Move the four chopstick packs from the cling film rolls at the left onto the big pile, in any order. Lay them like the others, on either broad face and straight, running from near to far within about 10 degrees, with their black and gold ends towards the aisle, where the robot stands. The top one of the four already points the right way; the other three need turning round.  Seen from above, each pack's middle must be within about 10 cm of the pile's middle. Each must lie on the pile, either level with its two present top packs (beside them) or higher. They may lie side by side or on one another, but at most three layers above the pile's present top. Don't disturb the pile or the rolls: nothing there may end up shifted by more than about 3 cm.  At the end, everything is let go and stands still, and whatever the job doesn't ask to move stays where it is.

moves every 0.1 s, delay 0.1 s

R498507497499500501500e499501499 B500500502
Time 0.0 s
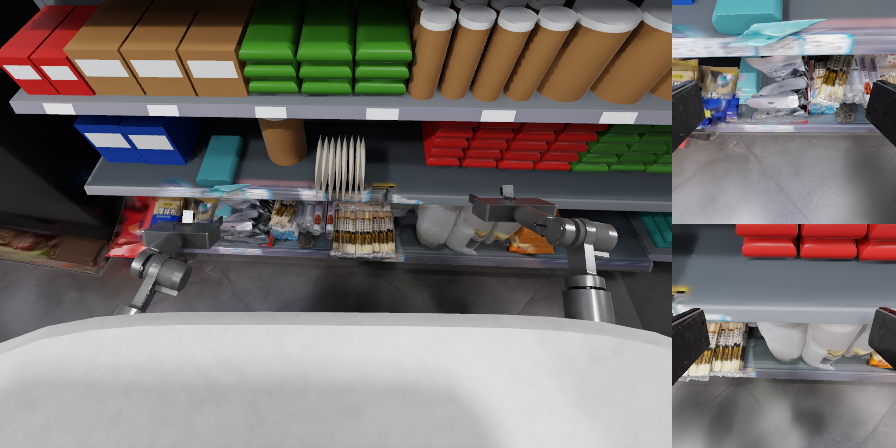C559 R607692389500567574600502498094e609651252 L395702381499566575600505497094e388653242 E500560

R489525488495498505500e496502494
R479550474490497510500e493503489
R469569459487497515500e490504483
R461581444485497518500e487504478
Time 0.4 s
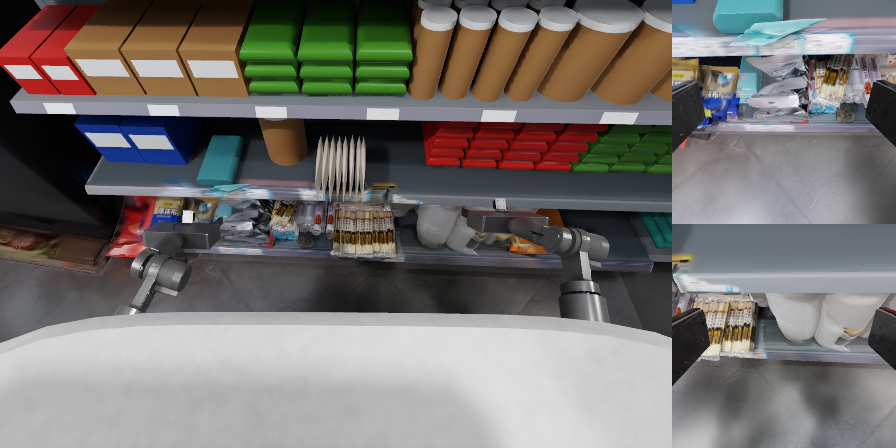C559 R600711379489576564599513501094e607652249 L394702381499566575600505497094e388653242 E500560

R454585431483498522500e485504475
R449583421483500524500e484503474
R447576415483504525500e483502472
R447567412484507525500e483501472
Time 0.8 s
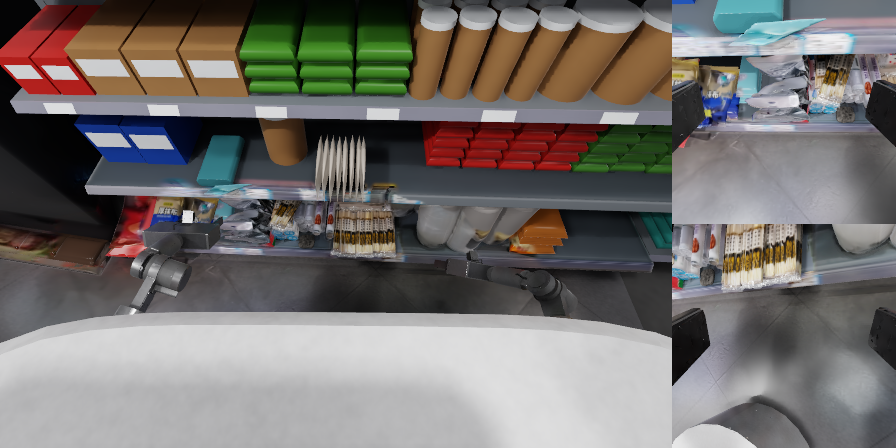C559 R580746347462581544589545495094e602653239 L395702381499566575600505497094e388653242 E500560

R450556413486509524500e484500473
R455546417487510521500e485499474
R461536426488511517500e486499477
R469526439490511513500e488498481
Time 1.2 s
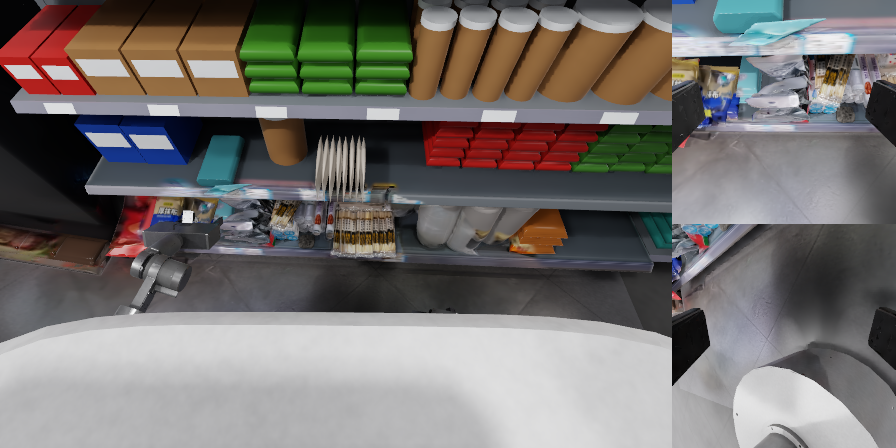C559 R560767312443574536570567474094e596653229 L395702381499566575600505497094e388653242 E500560

R478518454493509510500e491498485
R487510473496506506500e495499491
R495503491499503502500e497500496
hold
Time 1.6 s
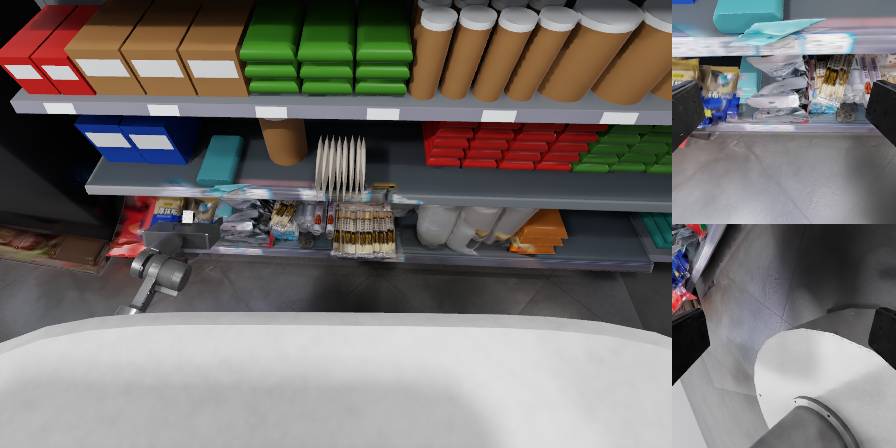C559 R554772298439571535561570464094e593652225 L395702381499566575600505497094e388653242 E500560

hold
R499499502
R499499502
hold
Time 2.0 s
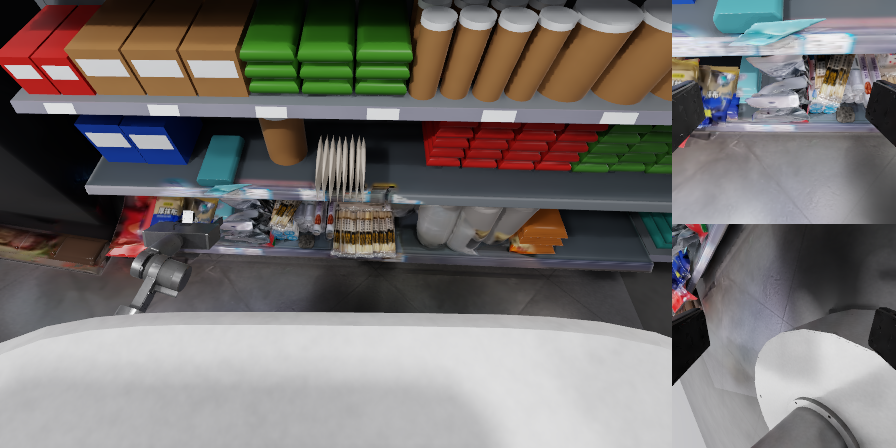C559 R554772299439571536561571464094e593652224 L395702381499566575600505497094e389653241 E500560

hold
L503516492499499500500e507501493
L512553468496497500500e526503476
L530591437492496499500e546503458
L550607412490499498500e556498449
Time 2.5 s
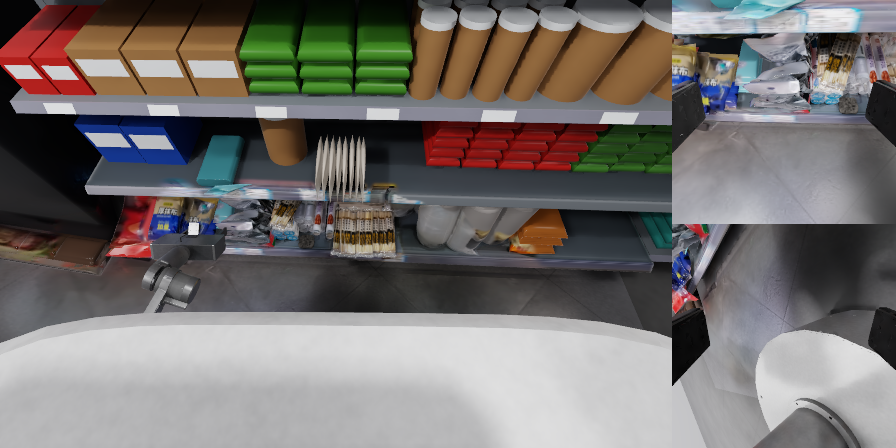C559 R554772299439571536561571464094e593652224 L399723368496570572600504501094e397653233 E500560

L561594408490502496500e552494453
L549560432493502496500e535493469
L522524470497501498500e515497487
L505504495
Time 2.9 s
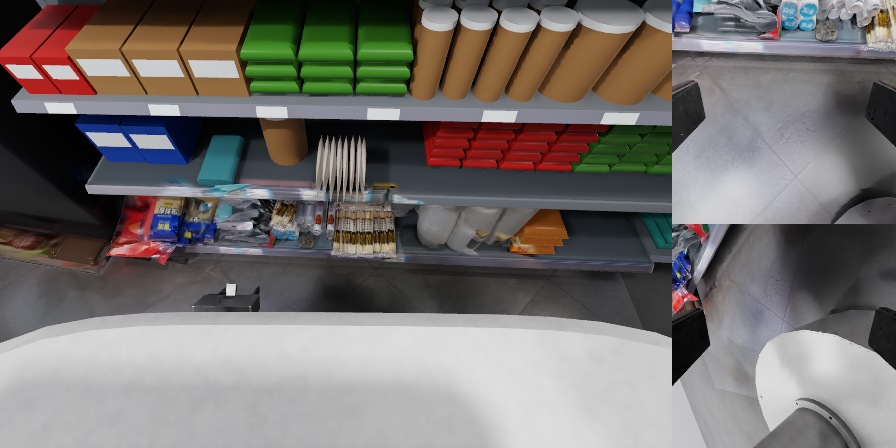C559 R554772299439571536561571464094e593652224 L418750340501577564600500498094e412652219 E500560

hold
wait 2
B505500500
B510500499
B515499499
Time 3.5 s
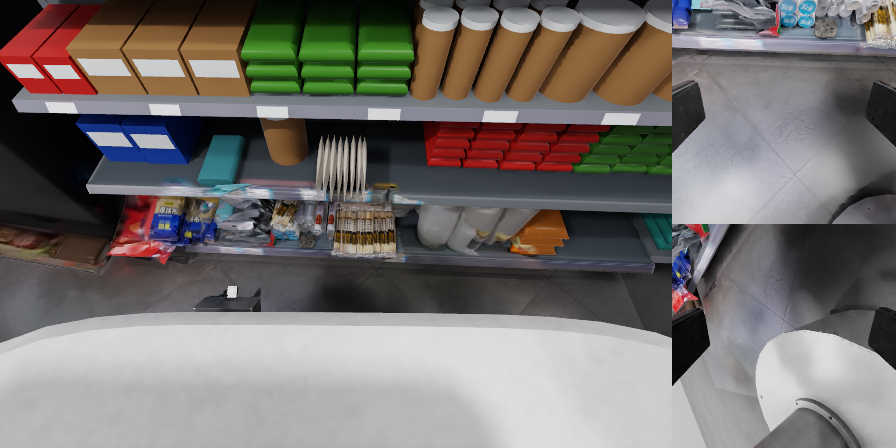C559 R554772299439571536561571464094e593652225 L418750340501577564600500498094e413651220 E500560

B518499498
B519499498
B519498498
B519498498
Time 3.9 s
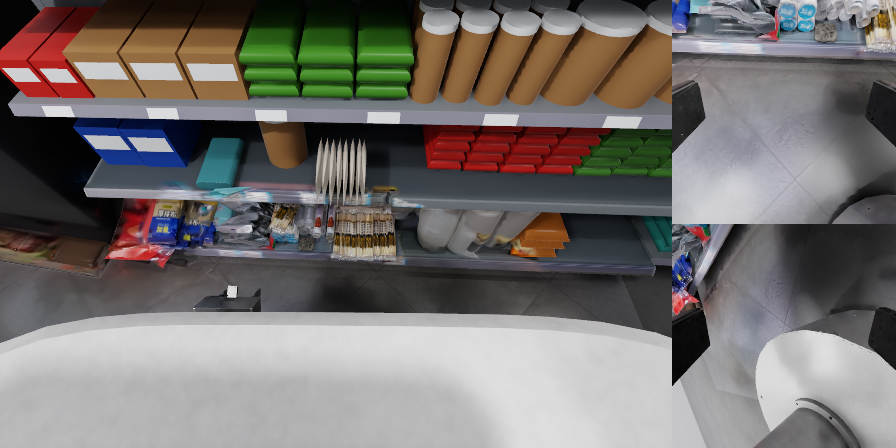C559 R555772297439571536561571464094e594653222 L419750337501577564600500499094e414652216 E500560

B520498498
B520498498
B520498499
B519498499
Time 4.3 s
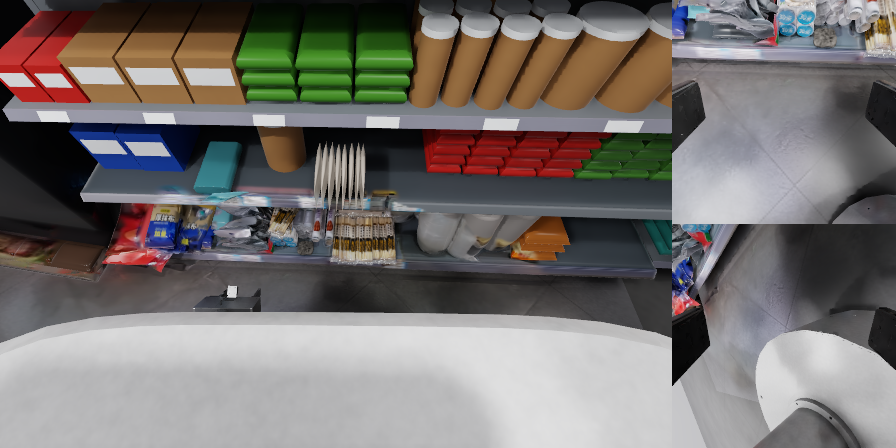C558 R552770302439571536561571464094e591651227 L417749344502577564600500498094e411650223 E500560

B519498499
B519498498
B519497498
B520497498
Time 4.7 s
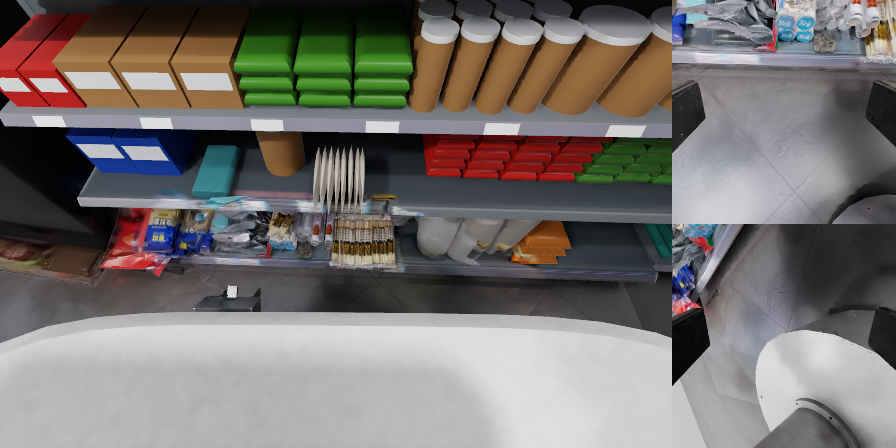C559 R555772300439571536561571464094e594653225 L420750341502577564600500498094e414652220 E500560

B520497498
B520498498
B519498499
B519498499
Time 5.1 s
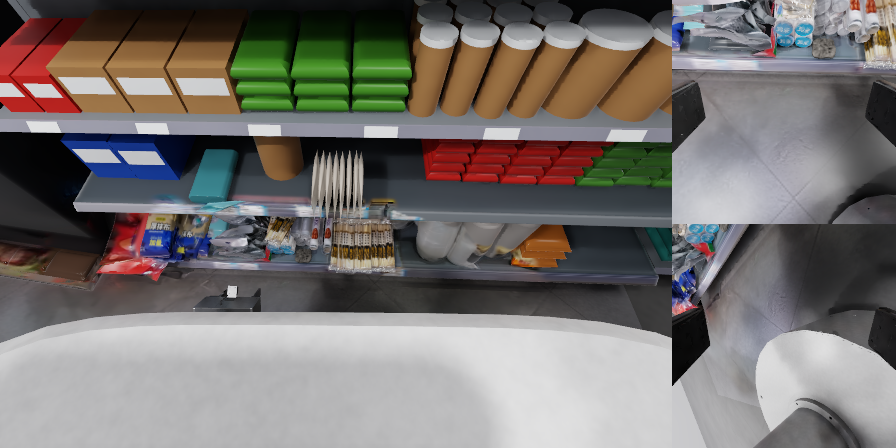C559 R553773301439571536561571464094e592654226 L418751342501577564600500498094e412653221 E500560

B519498498
B519498498
B519498498
B520498498
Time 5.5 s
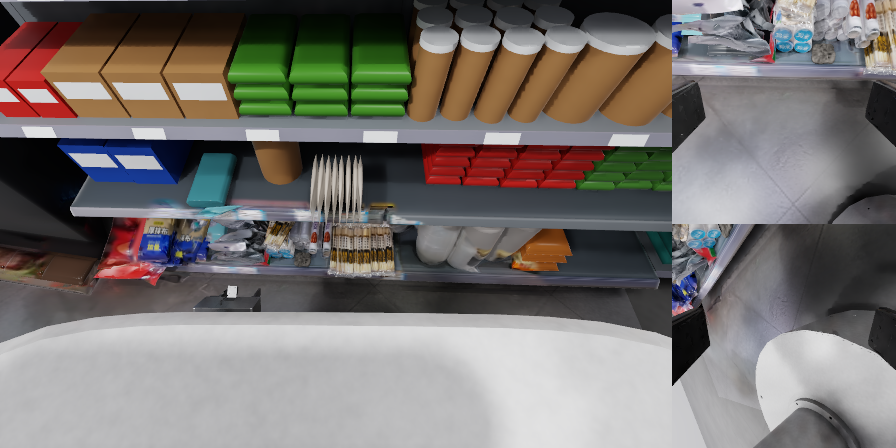C559 R552773298439571536561571464094e591653224 L417751339501577564600500498094e411653218 E500560

B520498499
B520497499
B520497498
B519497498
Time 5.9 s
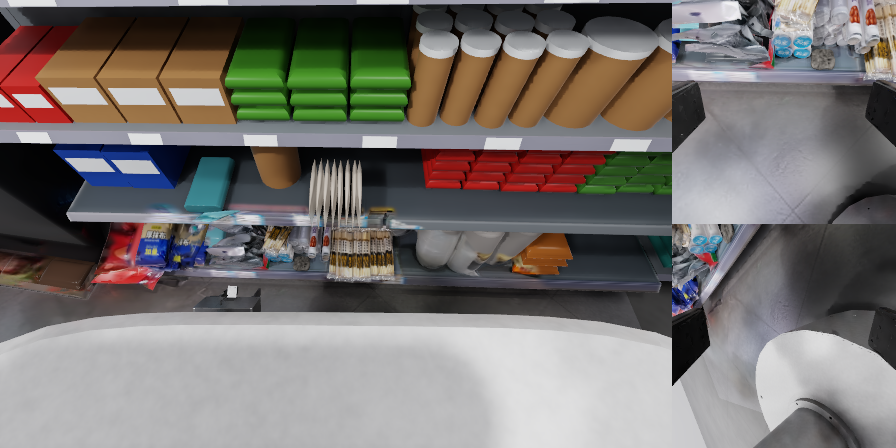C558 R554773302439571536561571464094e592653227 L418751343502577564600500498094e412652222 E500560

B519498498
B519498498
B519498498
B519498498
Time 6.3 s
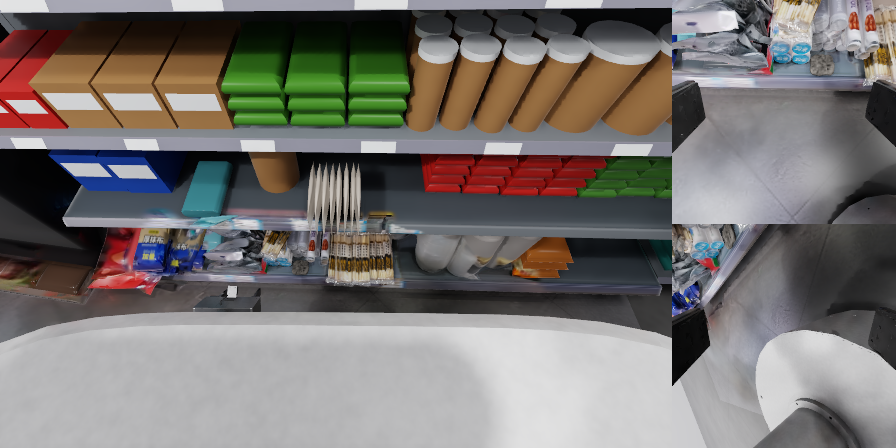C559 R552776299439571536561571464094e591657224 L416754340501577564600500498094e411656219 E500560

B519498498
B520498499
B520498499
B520498498
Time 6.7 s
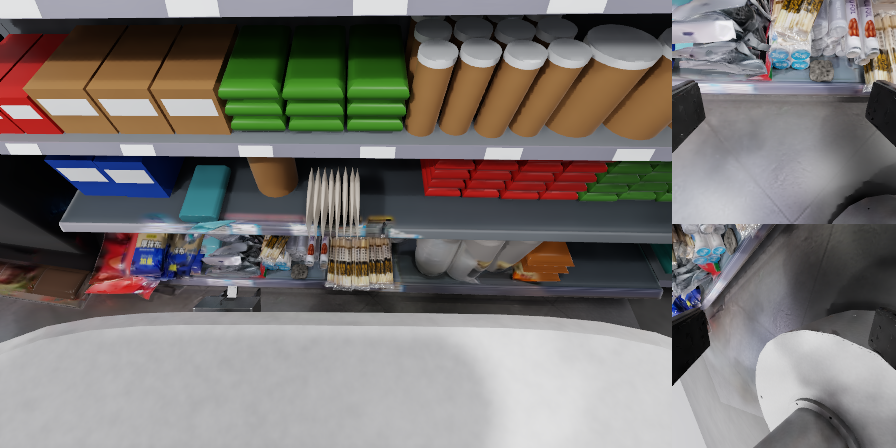C559 R552774305439571536561571464094e592654230 L416752345501577564600500499094e412653224 E500560

B520497498
B519497498
B519497498
B519498499
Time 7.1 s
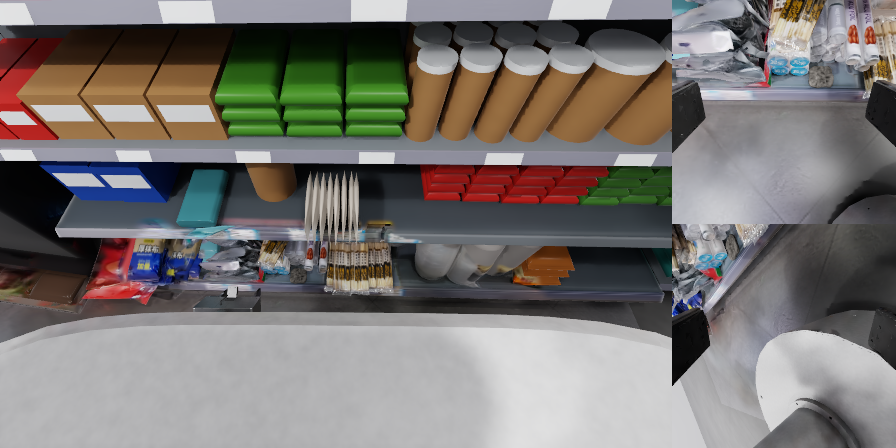C557 R553772305440571537561571463094e591652230 L418750347502577564600500497094e411652226 E500560

B519498499
B519498498
B520498498
B520498498
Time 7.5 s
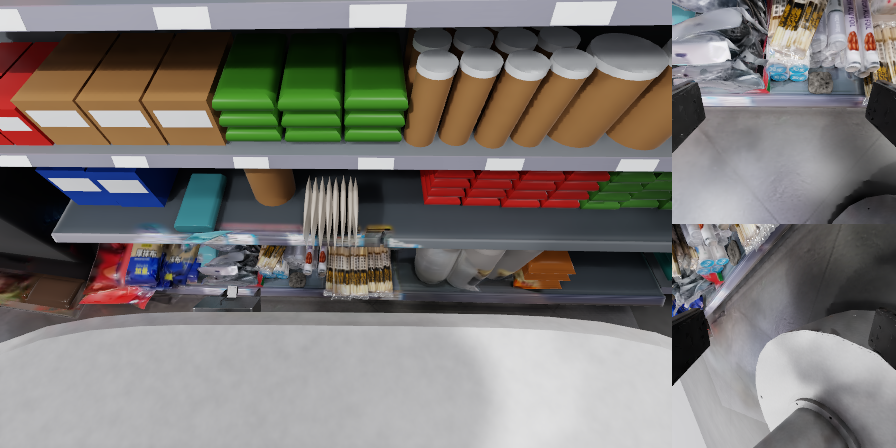C559 R554776297439571536561571464094e593657222 L418754338502577564600500498094e412656218 E500560

B520498498
B519498498
B519498499
B519498499
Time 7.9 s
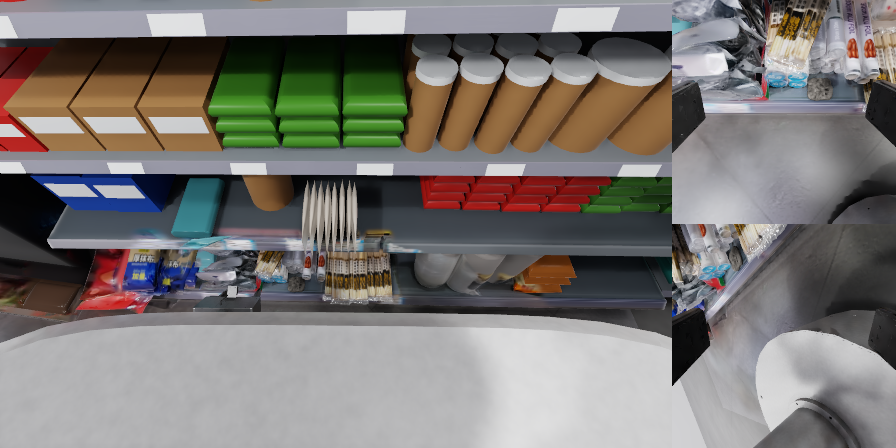C559 R550774297439571536561571464094e590654223 L414752337501577564600500499094e410654216 E500560

B519497498
B520497498
B520497498
B520498498
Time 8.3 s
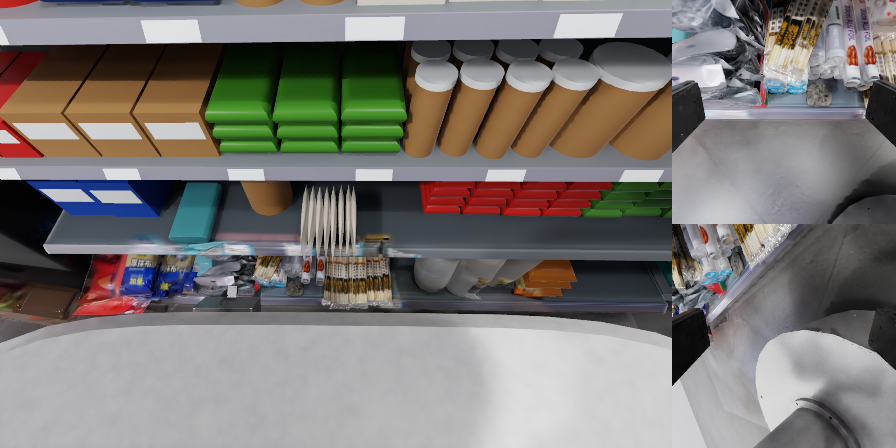C558 R552772302439571536561571464094e591653227 L416751343501577564600500498094e411652222 E500560

B519498498
B519498499
B519498498
B519498498
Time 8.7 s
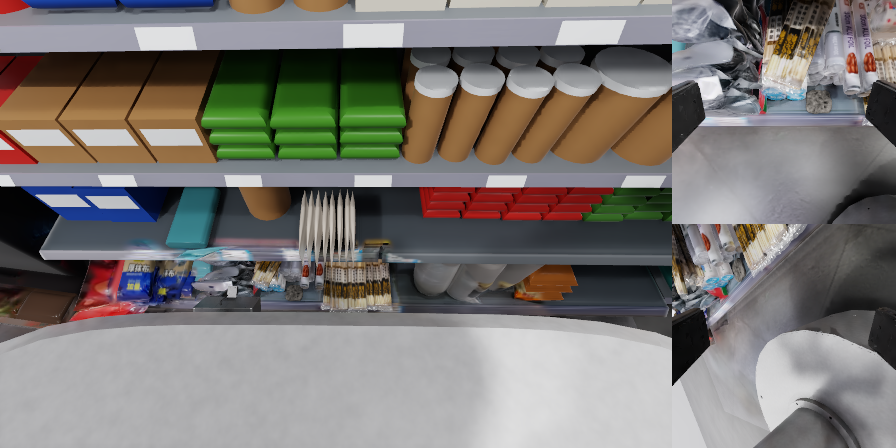C558 R552774303439571536561571464094e591654229 L417752344501577564600500498094e411653223 E500560

B520498498
B520498499
B515498499
B510498499
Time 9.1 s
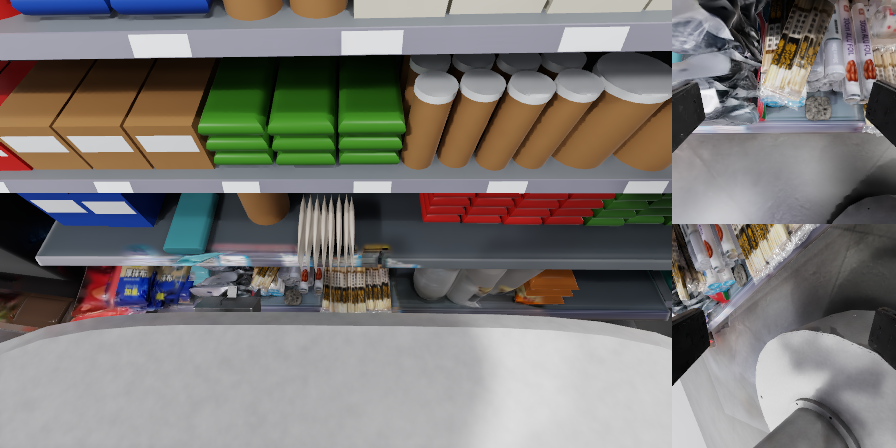C558 R550773303440571537560571463094e588654227 L415752346502577564600500497094e408653224 E500560

hold
hold
hold
hold
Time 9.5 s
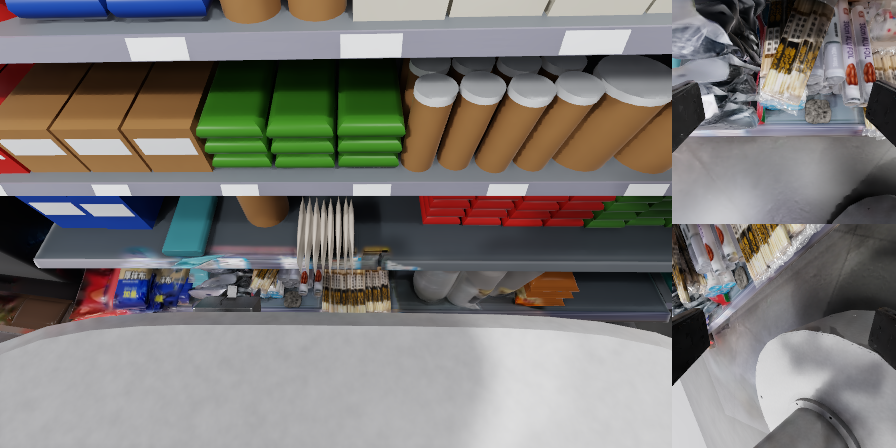C558 R550773302440571537560571463094e589654228 L415752345502577564600500497094e407653225 E500560

hold
R501503500501500503500 L500506501499501501500
R500506500503500505500 L500512503499503501500
R501507503503500506500 L500514504499504500500e485504511
R500507503503500507500 L499514504499503500500e483503511
R501505504503501506500 L499511503500503500500
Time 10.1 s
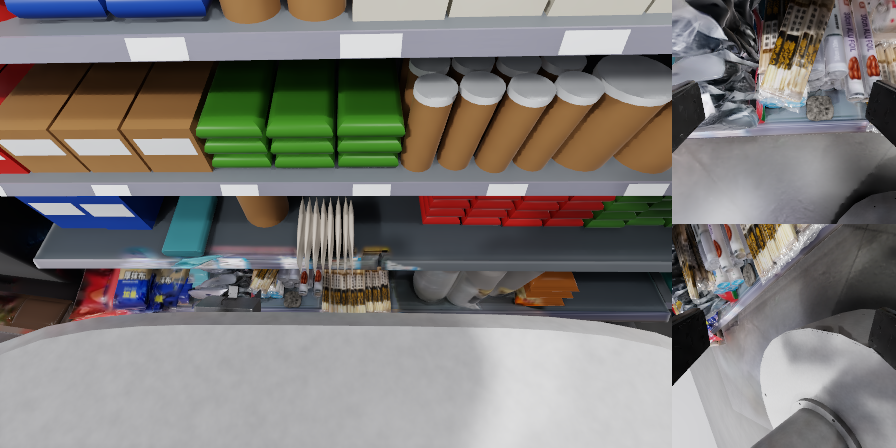C558 R549777301434564539555577467094e593655236 L415757346504578562600500493094e404655228 E500560

R501505505503501506500 L499511504500503500500
R502506505504501506500 L499513505499503500500
R502509503504501506500 L500515505499504501500
R500509501503500507500 L500515504499504501500
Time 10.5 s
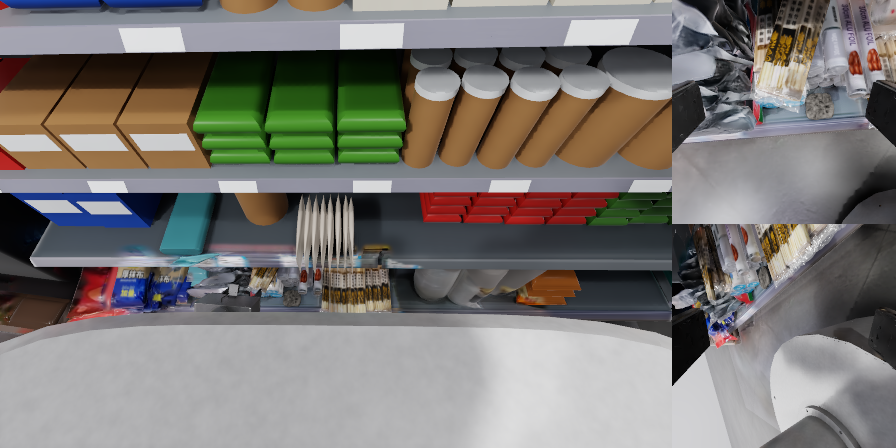C558 R556776303429555543547583471094e606657245 L421759347507578562599501488094e404658229 E500560

R500508500503500506500 L499514504
R501508502504500505500 L499514504499502500500
R500509501504500506500 L500514505499503500500
R501509501503500507500 L499515506499504500500
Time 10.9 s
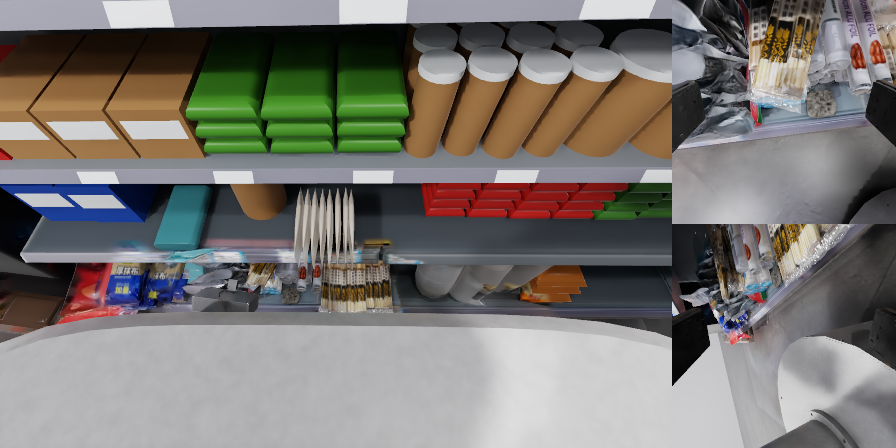C559 R555772302424546545540589476094e610659248 L420758347508579561599501486094e397661229 E500560

R502508504503500507500e509524508 L499515506499504500500
R501508502503500506500e505525501 L499513505
R500509501504500506500 L500512506499503500500
R500509500504500506500 L500513507499504500500
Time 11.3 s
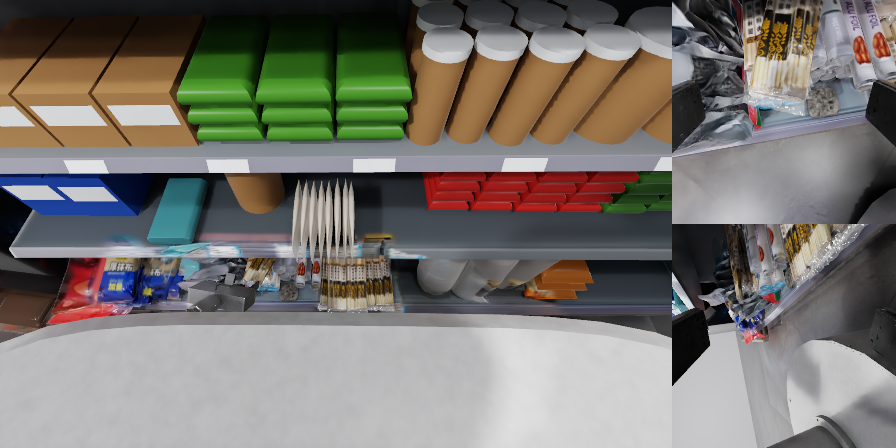C559 R552763302420537547532593480094e609657250 L417751349512580559598500480094e386659231 E500560

R500510500504500506500 L499514508499503501500
R500510502504500507500 L499514508499503501500
R500509501503500507500 L500511508
R500508501504499507500 L499511508500503500500
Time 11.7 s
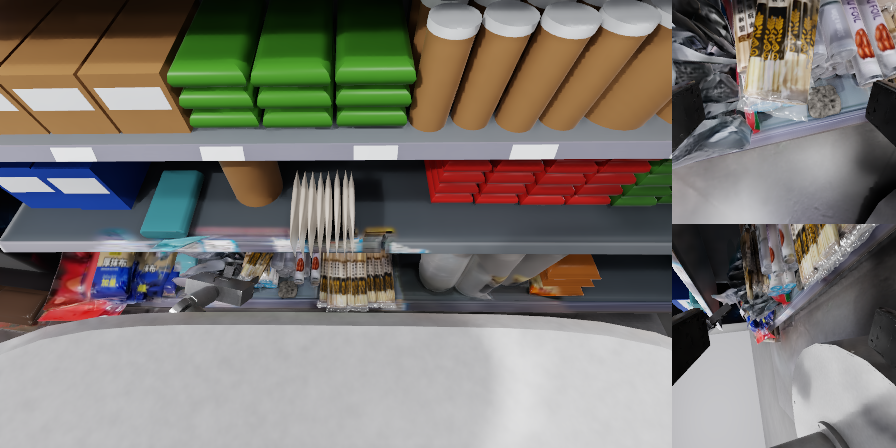C559 R550760294418528550524596485094e607661242 L415750347514581557597501475094e376662231 E500560

R500508500504499506500 L500511508499503500500e483522512
R500509501504500506500 L499510508499503500500
R500508501503500506500 L499509508
R500507501503500505500 L499509507500502500500
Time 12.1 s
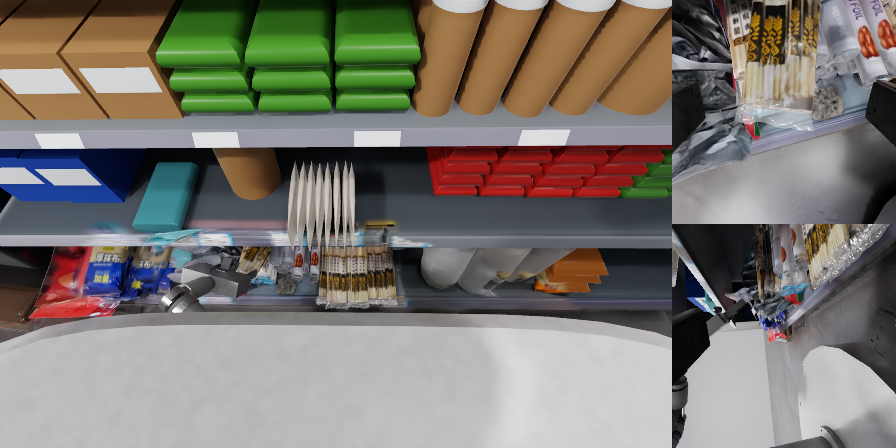C559 R552749302415519548516598490094e611657252 L416740353515581557597500474094e376657237 E500560

R500506501503500504500 L500508506500502500500
R500505500502500503500 L500506505499502500500
R501504500501500503500 L500505504
R501504500501500503500 L500504505500501500500
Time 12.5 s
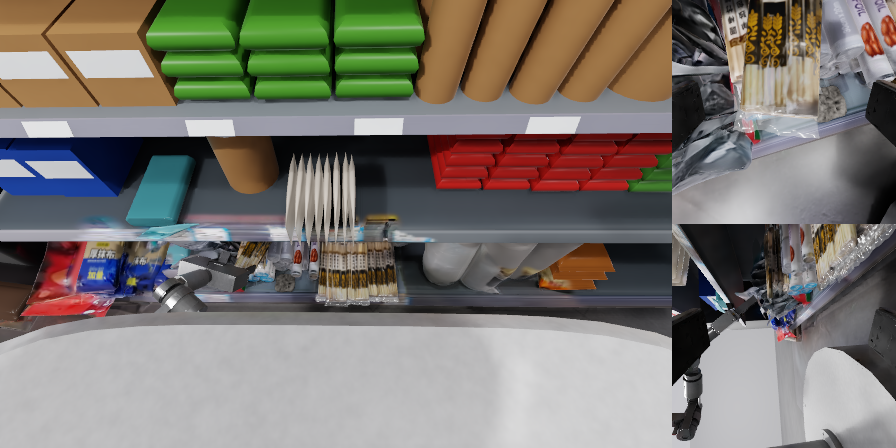C558 R549736297415513551511599493094e607650245 L414727353518582555595500470094e367648239 E500560

R500504501502500503500 L500505505500502501500
R500504500 L500504505
R500504500501500502500 L500504504
R500502501 L500503504500501500500
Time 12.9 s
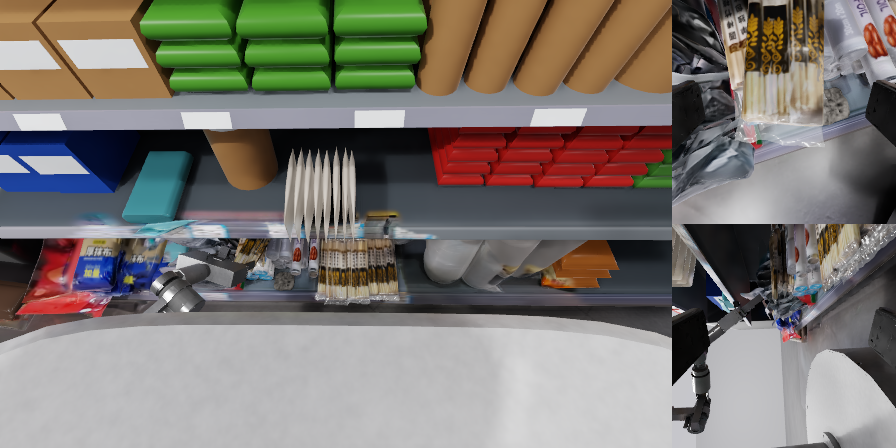C559 R552736299415509551508600495094e610653246 L417728357518582555595501468094e368651244 E500560

R500503500501500502500 L500503503
R500502500 L499502503499501500500
R500504500501500502500 L500503503
R500503500 L500502504
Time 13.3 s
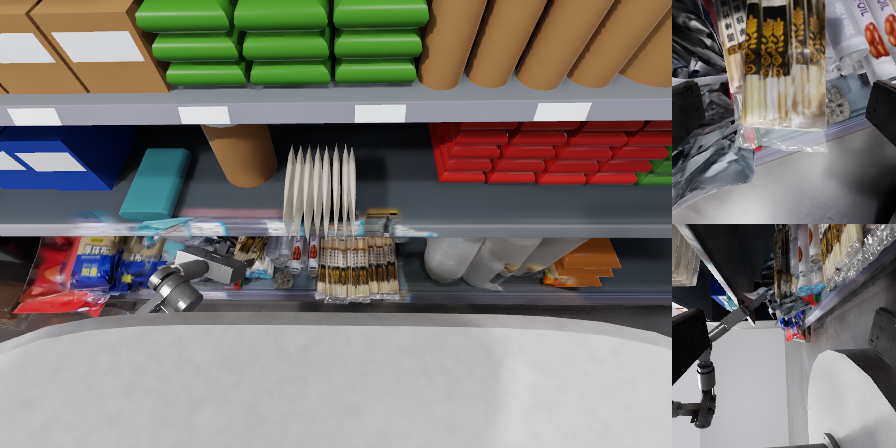C559 R554737300415506552505600496094e612656247 L419728359519582554594501466094e369653247 E500560

R500503500501500502500 L500504503500501500500
R500502501 L500503503
R500503501501500502500 L500503503
R500502500e502510497 L500502503500501500500
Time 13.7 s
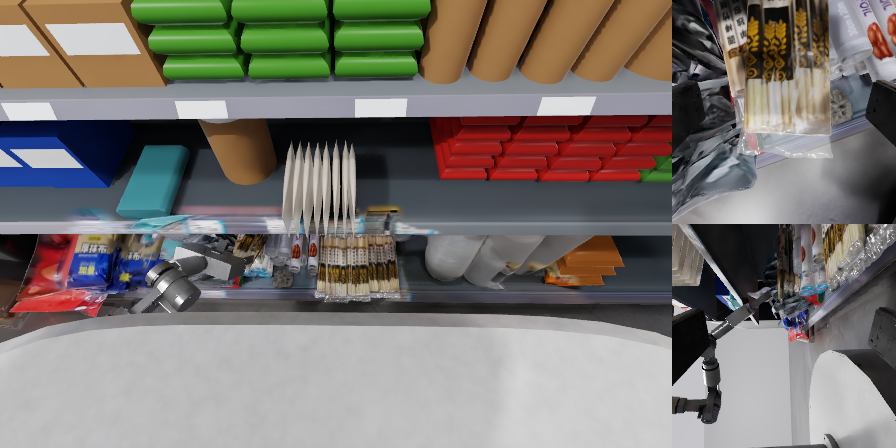C559 R552734300414504551503600498094e611656248 L417726360519582554594500467094e367652247 E500560

R500503500501500502500 L500504503
R500502500 L500503502500501500500
R501502500 L500502501
hold
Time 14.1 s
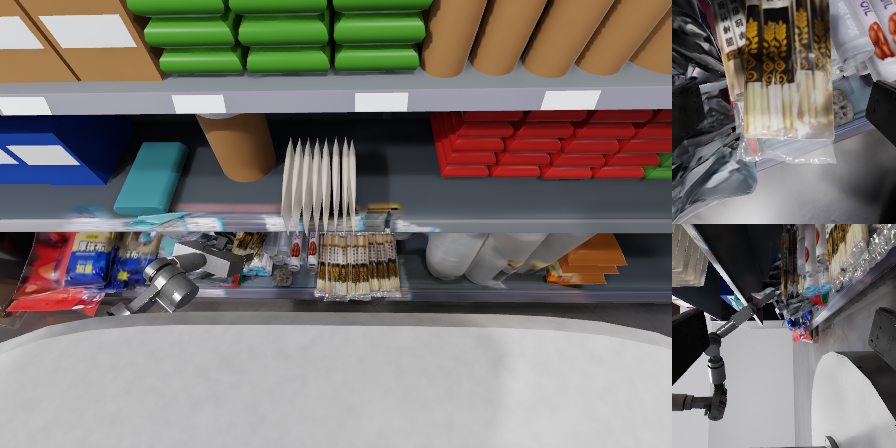C559 R554730300414502551501600498094e613653247 L419721360520582554594501465094e368649248 E500560

hold
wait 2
L502505502
L503508504
L502508504
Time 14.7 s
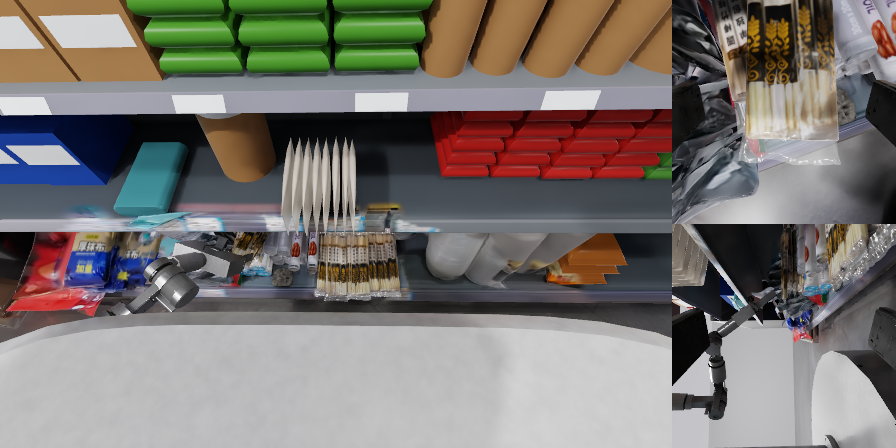C559 R554730300414502551501600498094e613653247 L419723361519582553594501465094e368649249 E500560

L503507504
L503507504
L502505503
L501505503
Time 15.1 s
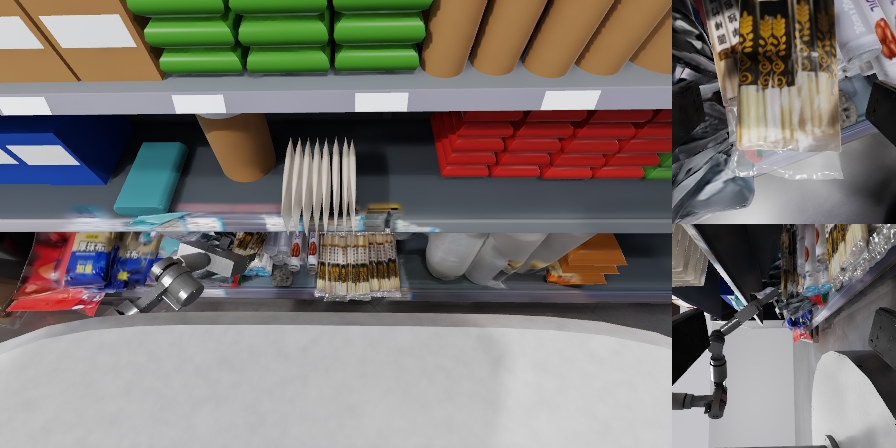C559 R554730300414502551501600498094e613653247 L420726362520582553594500465094e370650250 E500560

L501505503
L501504503
L501504503
L501504502
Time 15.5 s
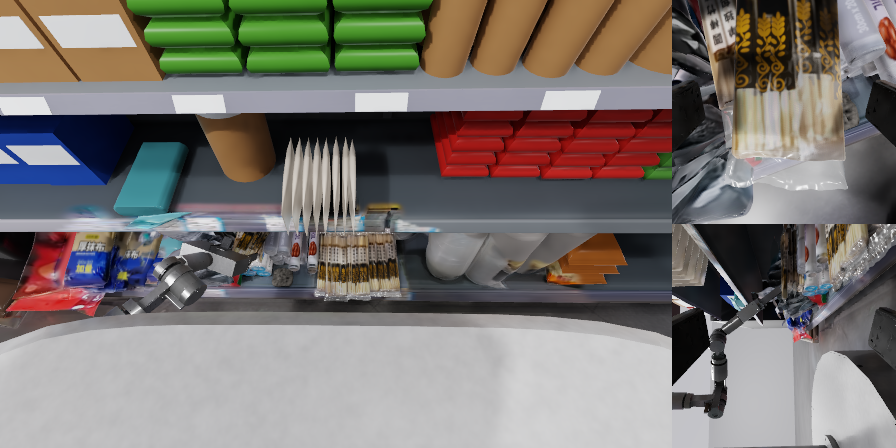C559 R554730300414502551501600498094e613653247 L421728364520582553594500465094e371650251 E500560

L501504502
L501503502
L501503502
L501504502
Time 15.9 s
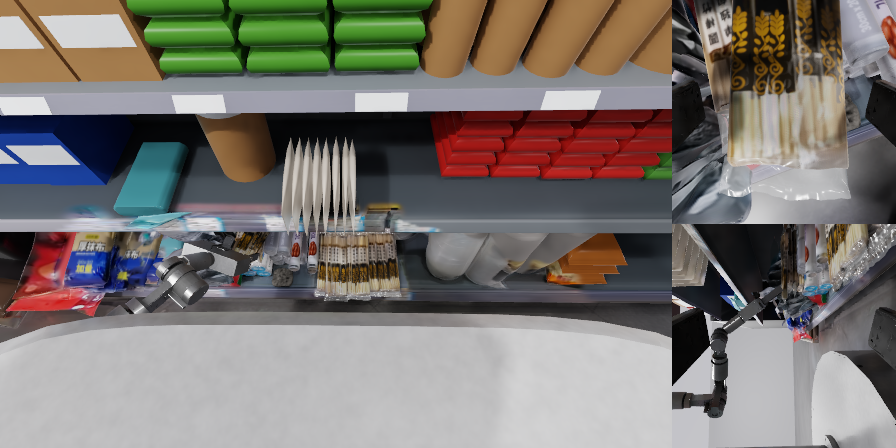C559 R554730300414502551501600498094e613653247 L421729364520582553594500465094e372650252 E500560

L500504502
L500503502
L501503502
L501503502
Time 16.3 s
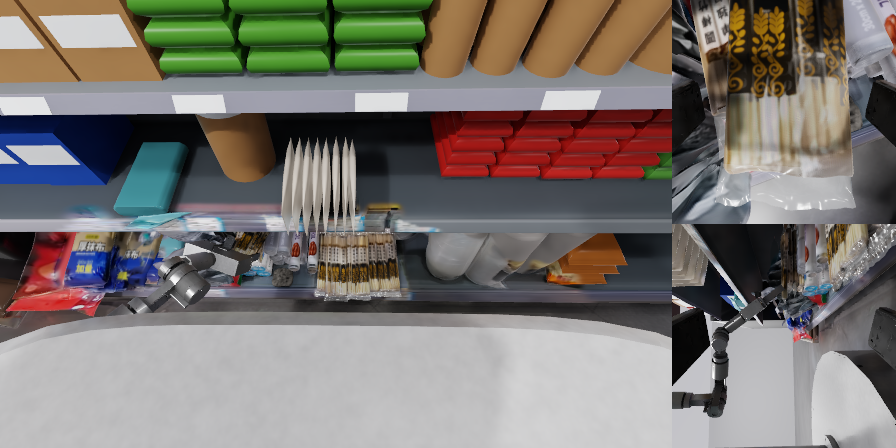C559 R554730300414502551501600498094e613653247 L422730365520582553594500465094e372650253 E500560

L501503502
L500503501
hold
hold
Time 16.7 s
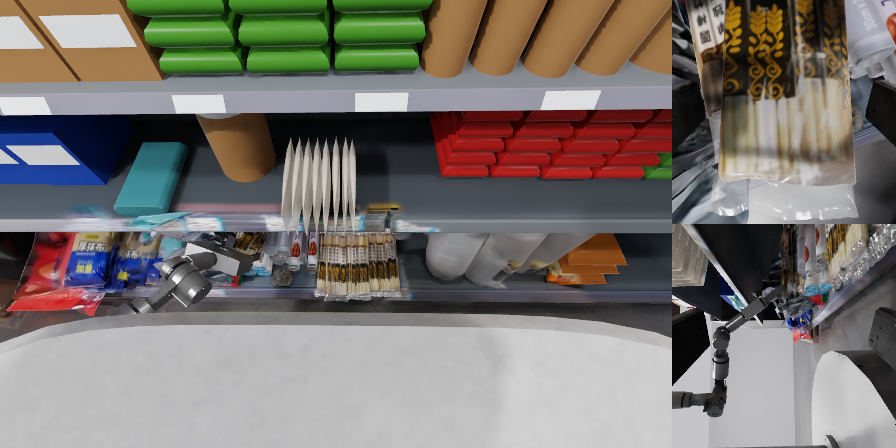C559 R554730300414502551501600498094e613653247 L422731365520582553594500465094e373650253 E500560

hold
hold
L500500500500500500460
L500500500500500500460
L500501500500500500471
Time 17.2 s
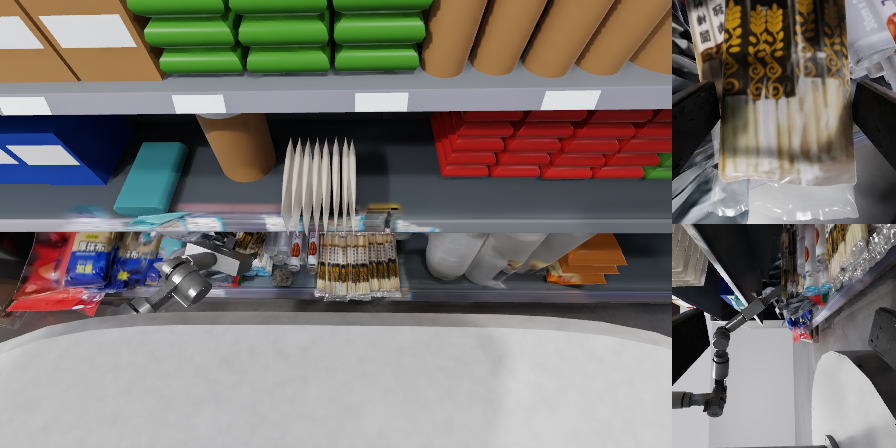C559 R554730300414502551501600498094e613653247 L422731365520582553594500465067e373650253 E500560

L500501501500500500480
L500500500500500500480
L500500500500500500480
L499494497500494500490
L498487495500487500490
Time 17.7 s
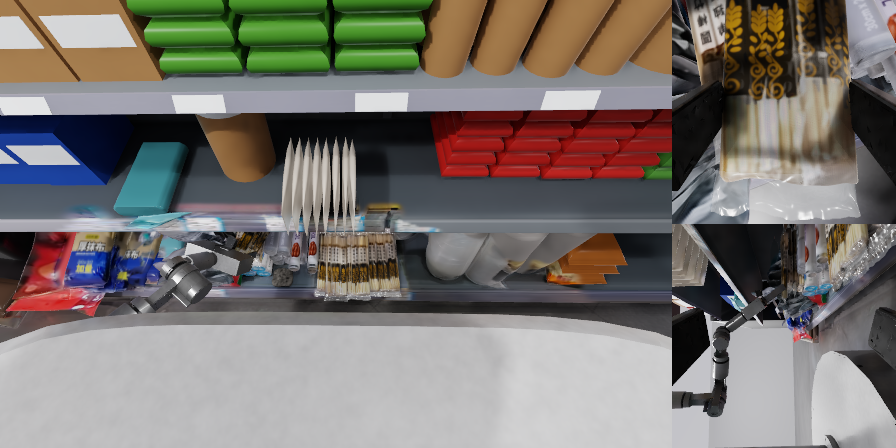C559 R554730300414502551501600498094e613653247 L422730366518582554595501468067e376651251 E500560

L498484491500484500490
L496484489500484500490
L495484487500485500490
L495484487500485500490
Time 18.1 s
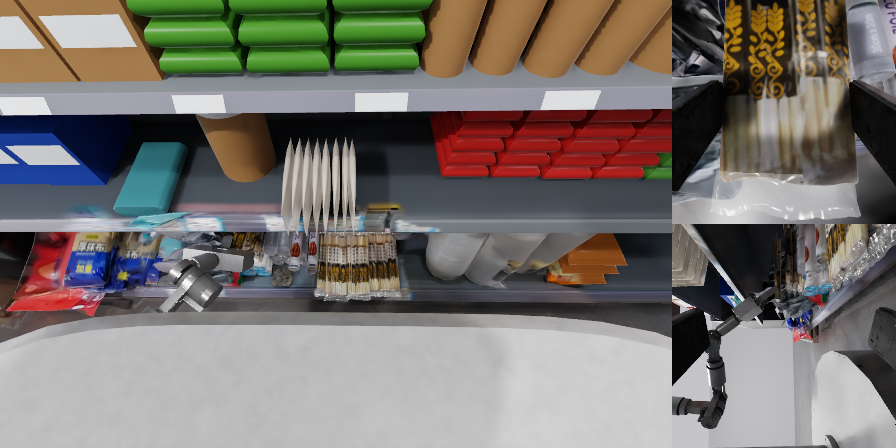C558 R546729302414502552501600498094e603652249 L412722365505582557599501489067e377654247 E500560

L498491492500491500490
L501498498
hold
hold
